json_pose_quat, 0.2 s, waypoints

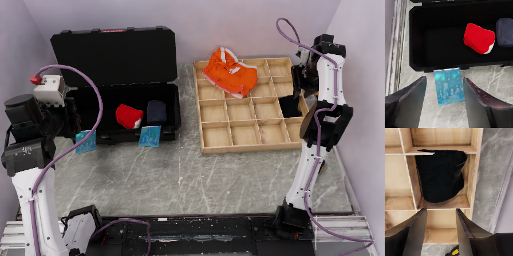R 470 -430 129, 29 1 -96, 6 -100 1, 39. L 262 344 294, 87 0 -49, -1 -100 -1, 50. Camera -180 16 949, 52 -3 -85, -2 -100 2
{"right": {"position": [0.470, -0.430, 0.129], "rotation": [0.000, -0.989, -0.030, -0.146], "gripper": 0.039}, "left": {"position": [0.262, 0.344, 0.294], "rotation": [0.003, -0.862, 0.006, -0.507], "gripper": 0.050}}

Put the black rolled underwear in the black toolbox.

{"right": {"position": [0.472, -0.431, 0.094], "rotation": [0.002, -0.990, -0.027, -0.136], "gripper": 0.078}, "left": {"position": [0.261, 0.344, 0.294], "rotation": [0.004, -0.862, 0.006, -0.507]}}
